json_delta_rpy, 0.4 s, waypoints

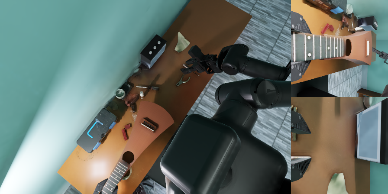R 193 -461 76, 46 -3 -89, -5 -100 0, 53. L 202 318 158, -2 -87 -50, -100 2 0, 51. Camera 192 13 1041, 11 -18 -98, -85 -53 0

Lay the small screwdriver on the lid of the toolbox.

{"right": {"position": {"x": -26.3, "y": -38.2, "z": -15.7}, "rotation": {"roll": 0.2, "pitch": -1.9, "yaw": -3.5}, "grip": 0.48}, "left": {"position": {"x": 0.2, "y": 0.1, "z": -0.1}, "grip": 0.09}}
